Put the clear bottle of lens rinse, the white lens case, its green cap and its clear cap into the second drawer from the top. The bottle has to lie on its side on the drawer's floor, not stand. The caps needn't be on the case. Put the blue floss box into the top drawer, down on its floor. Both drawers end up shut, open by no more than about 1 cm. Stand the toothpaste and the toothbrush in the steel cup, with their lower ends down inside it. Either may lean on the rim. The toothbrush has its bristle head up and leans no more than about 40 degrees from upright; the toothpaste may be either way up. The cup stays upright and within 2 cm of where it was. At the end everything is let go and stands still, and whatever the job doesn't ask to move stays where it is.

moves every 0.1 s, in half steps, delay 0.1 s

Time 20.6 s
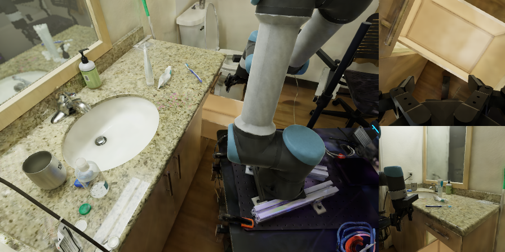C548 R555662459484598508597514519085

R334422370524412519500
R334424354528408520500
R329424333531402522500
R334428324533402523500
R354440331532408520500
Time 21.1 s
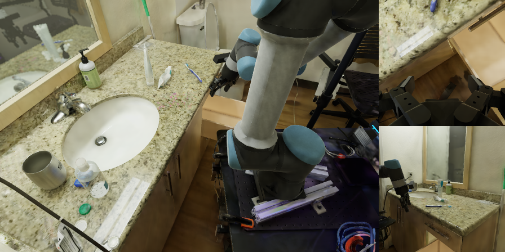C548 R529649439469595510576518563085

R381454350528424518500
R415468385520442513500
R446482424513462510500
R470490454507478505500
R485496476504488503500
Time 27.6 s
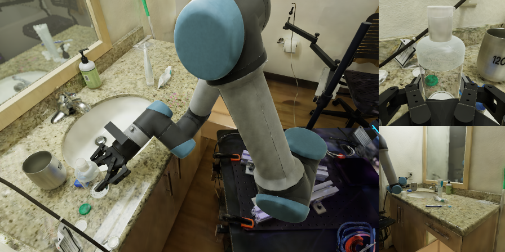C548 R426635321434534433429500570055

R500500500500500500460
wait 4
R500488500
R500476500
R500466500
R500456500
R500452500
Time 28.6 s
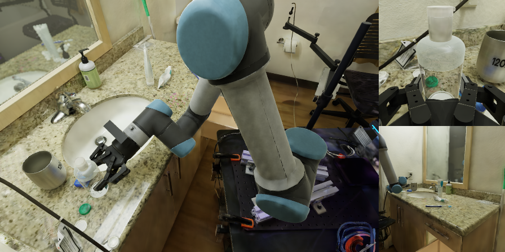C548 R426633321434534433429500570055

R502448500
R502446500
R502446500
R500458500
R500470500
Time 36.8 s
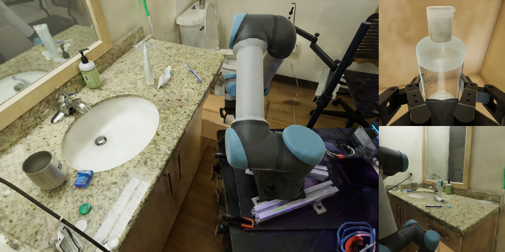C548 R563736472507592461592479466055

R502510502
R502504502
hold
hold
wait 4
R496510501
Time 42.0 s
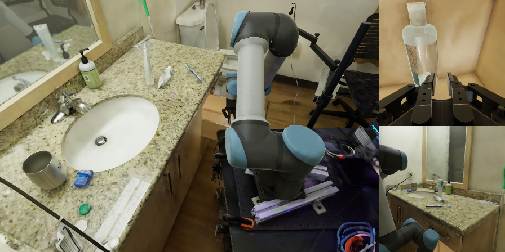C548 R566733472508592461591478466020

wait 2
R498500500
R492498501501502508500
R481492504504506517500
R469486506508510527500
R456474510515512540500
R445462517519516551500
R436446524526518560500
R431428533531518567500
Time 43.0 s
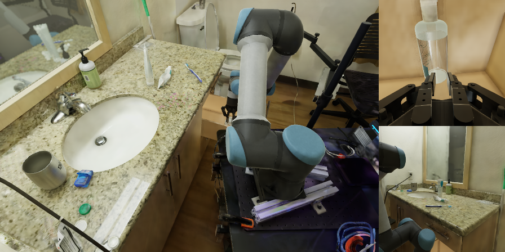C548 R561731473491593465592494461020

R428408543538520574500
R428388551544520577500
R432368557550520579500
R439350560556520578500
R449332562560520577500
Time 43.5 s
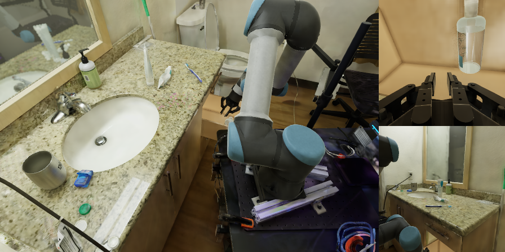C548 R550717479454588486582535454020

R460320559563518573500
R470312554563518569500
R483312548562516563500
R493316539559516558500
R500330530556514550500
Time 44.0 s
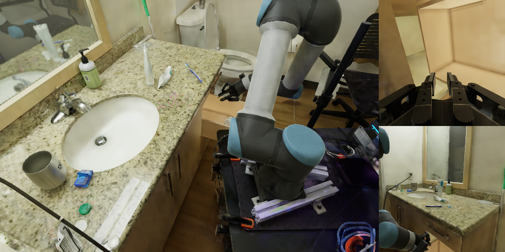C548 R544691487425564516557575465020

R505348523549512543500
R508374515540510534500
R507406509531508524500
R505440505520504515500
R504464503513502508500
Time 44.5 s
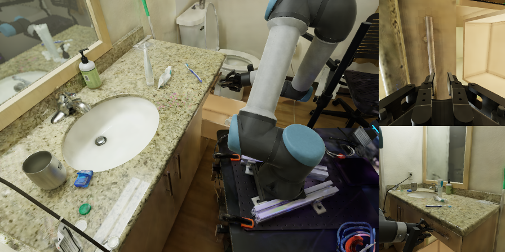C548 R544670490415541533537591482020

R502482502505502505500
R502490502
R502494502
hold
hold
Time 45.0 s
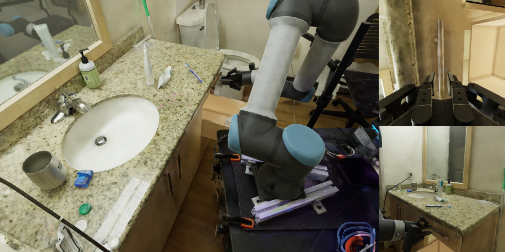C548 R545667491414538535535593485020

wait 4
R490506503
R479512507
R470516512
R468518512
R464520513
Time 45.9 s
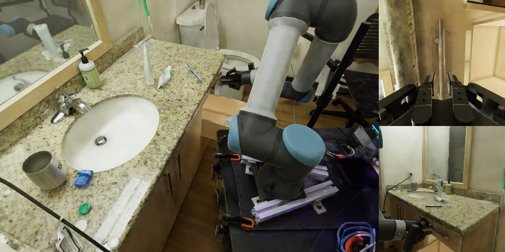C548 R543667492414537536534593485020

R462522515
R457524516
R462522515
R475520509499498496500
R490520503497498492500
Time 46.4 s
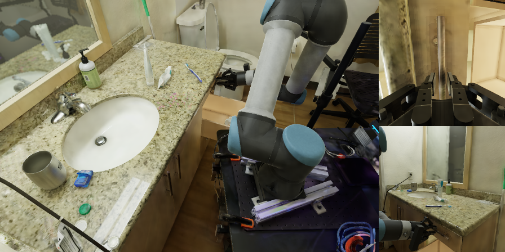C548 R538670494414537536534593485020

R506516497494498485500
R517514492491500479500
R528508488490500472500
R534506485487500466500
R541506481485500464500
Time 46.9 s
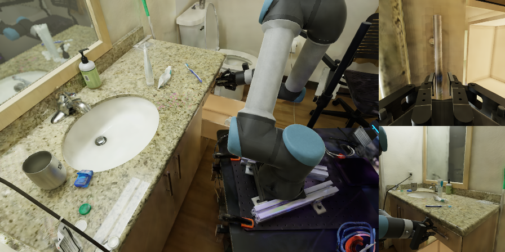C548 R538671494417543535540590483020

R545506480485500464500
R547508478485500466500
R550508477485498466500
R545508478486500470500
R547510478488500472500
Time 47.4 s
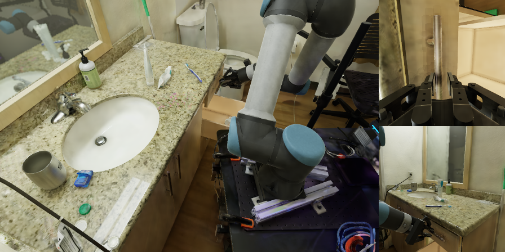C548 R545671491427561531556579477020

R547510478487500474500
R550510477487500474500
R547510478489500476500
R548510476489500478500
R548510476489500478500
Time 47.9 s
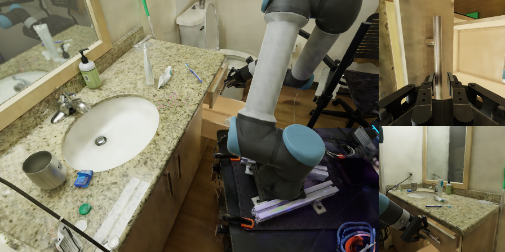C548 R551671489435570528565571473020

R550510475489500478500
R546510476489500478500
R548510476489500478500
R548510476489500480500
R548510476491500481500
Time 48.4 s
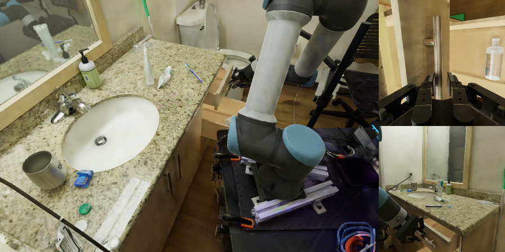C548 R558671486443579524573562470020

R546508476490500483500
R546508476490498483500
R546508476490498483500
R548508476490498483500
R543506478492500483500
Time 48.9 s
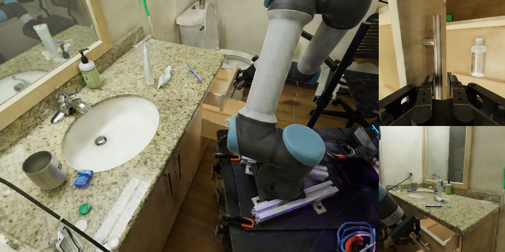C548 R564672483451584521578554468020

R545506478492500483500
R546506476492500483500
R548506476490500483500
R545506478492500483500
R539494479494500487500
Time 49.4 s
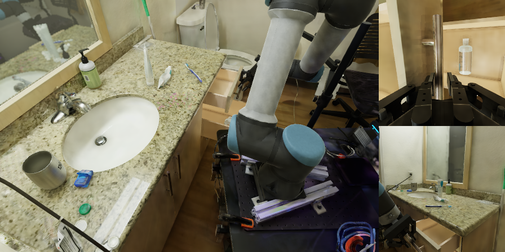C548 R571672480458589518582545466020

R533482482495500491500
R526472485497500495500
R524464487
R520460489495498493500
R517458490494498487500
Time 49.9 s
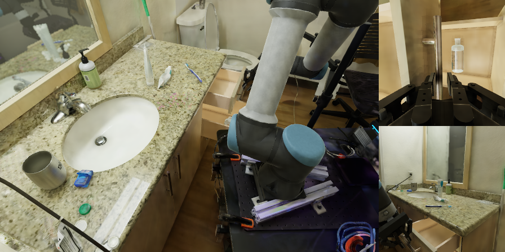C548 R576669478462591516584541465020

R515454494492498483500
R513454496491500479500
R508452497491500477538
R506452499491500477538
R504450499491500477538
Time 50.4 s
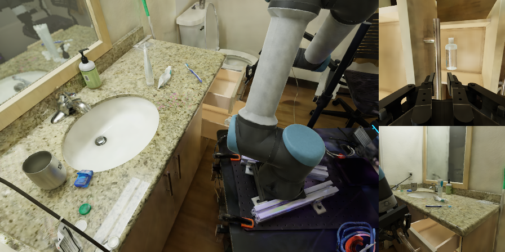C548 R578663477469594513587534464020

R502452500491500477538
R502464500492498483528
R500474502494498487513
R500484502497498494500
R500492502
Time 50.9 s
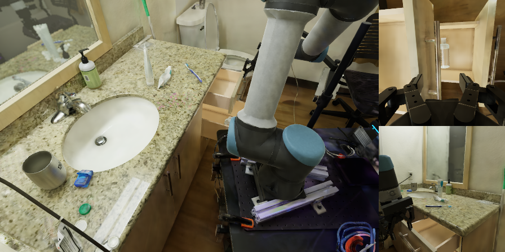C548 R578656477479597508590522462058

R500496502
hold
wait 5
R465492489498498502500
R375472455489492505500
R262446397481482509500
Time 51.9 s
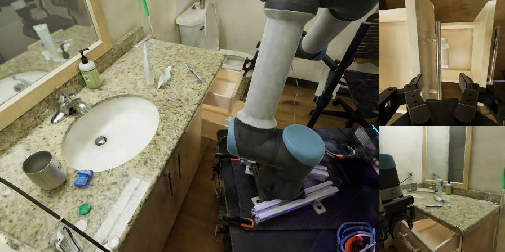C548 R578655477480598508590521463058

R277450401481484509500
R211434337472478510500
R280450365477484507500
R249440310471480506500
R315454347477484505500
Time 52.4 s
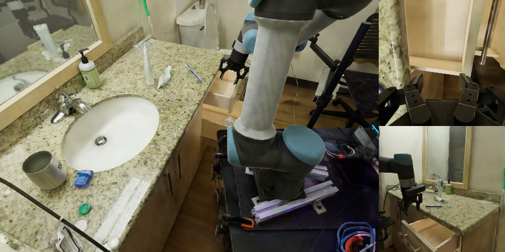C548 R546648463476597497592522469058

R309450316475482503500
R343458331478484501500
R387470369484488502500
R428482409488492500500
R461492448492496501500
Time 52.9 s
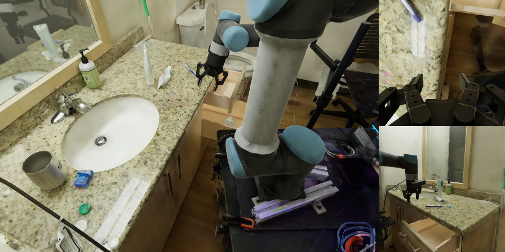C548 R516640437476595482595520475058

R482498471
R492500485
R495502491
R499502494
hold
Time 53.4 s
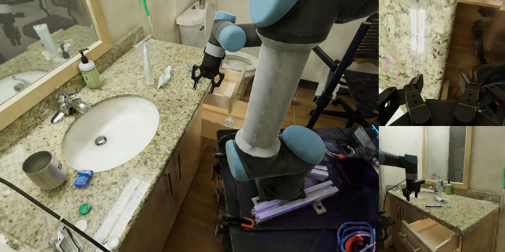C548 R513639432476595480595519476058

hold
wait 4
R488498500
R454496494498498502500
R402494478491494505500
R341490456483492506500
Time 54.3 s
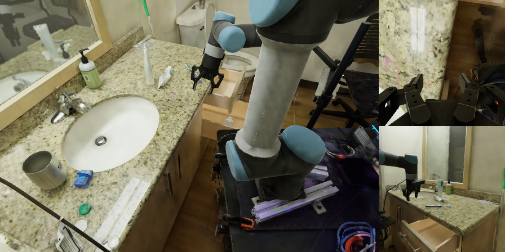C548 R511639432475595479595519476058

R278488423475488507500
R312490432479490505500
R274490396473486504500
R245492356467484502500
R291494374472488500500
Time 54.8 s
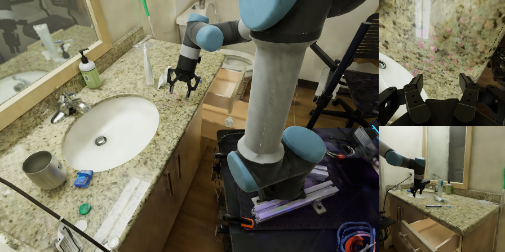C548 R484638422474591468596520479058

R263494328466486497500
R327496365474488496500
R301496317469486494500
R352498357476488495500
R327498305471486490500
